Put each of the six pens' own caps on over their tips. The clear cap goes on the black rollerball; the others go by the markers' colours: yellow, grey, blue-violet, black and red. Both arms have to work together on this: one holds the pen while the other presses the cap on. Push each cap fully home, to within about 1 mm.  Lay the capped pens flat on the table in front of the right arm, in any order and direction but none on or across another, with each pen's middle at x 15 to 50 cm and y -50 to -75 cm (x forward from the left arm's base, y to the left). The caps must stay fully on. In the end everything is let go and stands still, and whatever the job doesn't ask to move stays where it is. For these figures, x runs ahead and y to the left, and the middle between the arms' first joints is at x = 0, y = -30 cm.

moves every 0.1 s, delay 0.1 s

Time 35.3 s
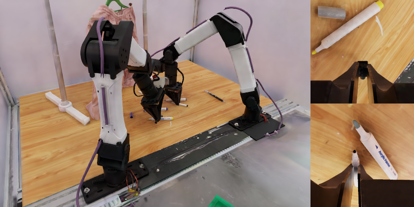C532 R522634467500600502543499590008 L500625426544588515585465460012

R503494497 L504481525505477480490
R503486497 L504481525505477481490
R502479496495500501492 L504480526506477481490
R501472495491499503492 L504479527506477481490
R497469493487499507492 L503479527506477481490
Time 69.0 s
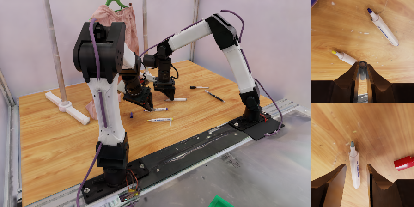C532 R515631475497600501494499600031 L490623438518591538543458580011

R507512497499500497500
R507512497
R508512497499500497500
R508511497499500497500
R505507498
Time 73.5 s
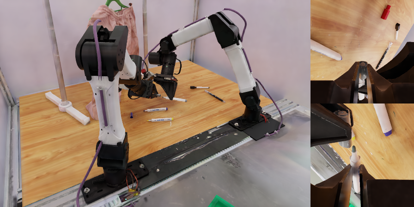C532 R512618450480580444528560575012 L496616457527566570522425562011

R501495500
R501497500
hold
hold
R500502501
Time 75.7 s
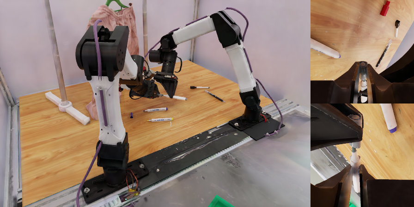C532 R512616450479580444527560575012 L498616457528565570523424561011

L507500497
L505500498
L503500498
L503500499
L503500499
L503500499
L502500499
L502500499
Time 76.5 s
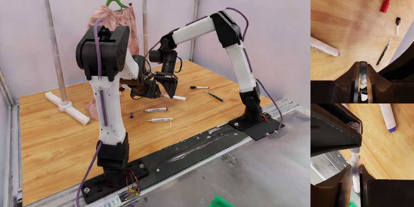C532 R512616450479580444528559576012 L499616457529565570524424561011

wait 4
R494501502500502501490 L505500496
R488501505501504503490 L510500494499500499490
R483500508502503505490 L515500491499501498490
R477499510504503508490 L518500489498503497490
R470497514506502513490 L520500486497505494490
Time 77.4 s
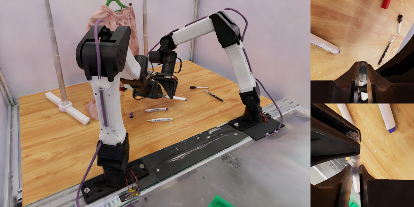C532 R512616450480580444530560574012 L501616456528566570526425560011

R466496517507501516490 L526499482496509492490
R462495520508501519490 L530499479496512491490
R458495521509501521490 L532499478496513490490
R460495520509501520490 L532500477495514491490
R457494522510501522490 L534500476495515490490
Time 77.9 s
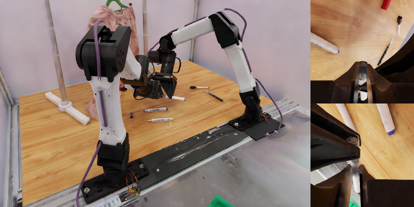C532 R511616450479580444530560574012 L502616456527566570525425561011

R455494523510501523490 L536500474494516489490
R452493524511501524490 L538499472494517489490
R450492526512501526490 L541499470494518488490
R447492527512501527490 L543499469493519488490
R447492527512501527490 L542499469493519488490
R447492527512501527490 L542499469493519488490
R447492527512501527490 L542499469493519488490
R447492527512501527490 L542499469493518488490
R447492527512501527490 L542499469493519488490
R447492527512501527490 L542499469493519488490
R447492527512501527490 L542499469493519488490
R447492527512501527490 L542499469493519488490
R457494522510501522490 L535500475494515490490
R466497517508501517490 L528500480496512492490
R476499513506501512490 L521501486497509494490
R485501508503500508490 L514501491498506496490
R492502505502500504490 L508501495499503498490
R499502501500500501490 L502501499499500500490
R498502501 L502501499499500499516
R498502501 L502501499499501499516
R498502501 L503501499499501499515
R498502501
R499501501 L502499501
L501498502
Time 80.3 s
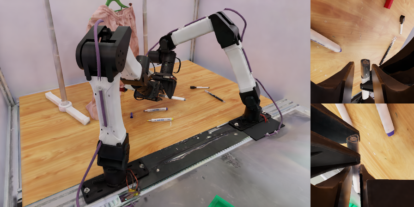C532 R511617450479580444530560574012 L502617455527567569526426562026

L501498502
L501498502
L500499502
L497491494
L493484487
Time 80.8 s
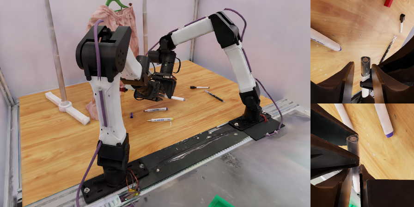C532 R510617451478580445530560575012 L502617455528567569526425562026

R506502502502501498490 L486482481499504503505
R512503506503503497490 L481483477496508507505
R523505512507505495490 L479492481492514510500
R533505518511507493490 L478501485489518514500
R538501523515508493490 L478507489488521515500
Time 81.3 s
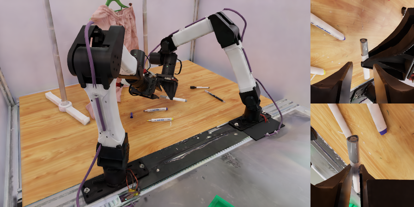C532 R514620452480581445534558574012 L498610450529569566534428561030

R537495526517508494490 L478514488486523516500
R537495527518508494490 L478521485484524517500
R538499527517509493490 L478521483483524517500
R540502527517509492490 L478518484484524517500
R541503527517509491490 L477516484484523516500
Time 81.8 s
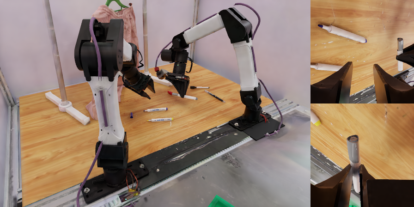C532 R528621460482590460546544577012 L490612450529582549560445557030

R540502527518509491490 L476515484484523516500
R540502527518508491490 L474516483484523517500
R541501527518508491490 L473516483484522517500
R541501528518509491490 L471516484484522518500
R541502528518509491490 L469515484484521519500
